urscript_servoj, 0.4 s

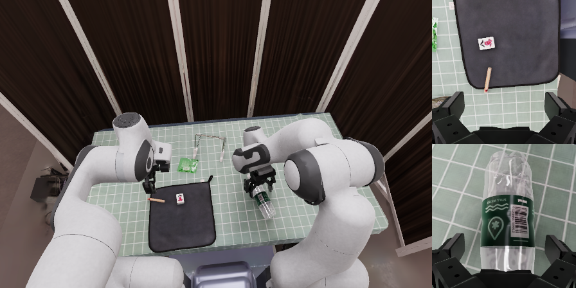R joints -5 19 17 -135 -10 122 137, 365 -181 48, -48 -16 -86, -32 95 0, 85. L joints -1 -41 0 -154 0 111 44, 319 245 301, -3 -1 -100, -100 0 3, 85. Camera -85 20 1101, 57 0 -82, -2 -100 -2
servoj([-0.0897, 0.3278, 0.2970, -2.3549, -0.1754, 2.1295, 2.3845]) # right
rq_move(0) # right
servoj([-0.0155, -0.7209, 0.0053, -2.6942, -0.0022, 1.9428, 0.7701]) # left
rq_move(0) # left

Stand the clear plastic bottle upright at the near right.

servoj([-0.0890, 0.3517, 0.2969, -2.3466, -0.1789, 2.1446, 2.3956]) # right
